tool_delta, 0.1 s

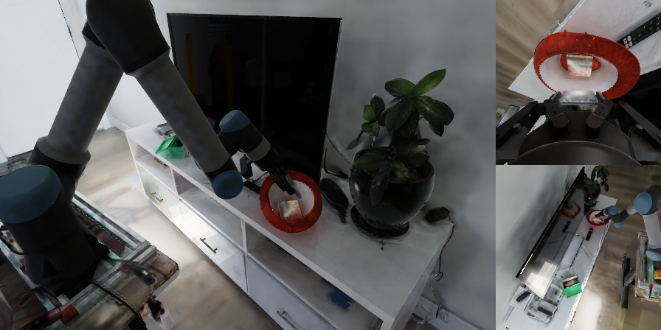R 104 533 731, 57 82 5, -9 0 100, 74. Camera 882, -3 53 85, 100 5 0

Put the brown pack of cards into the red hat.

R530503540502500503460
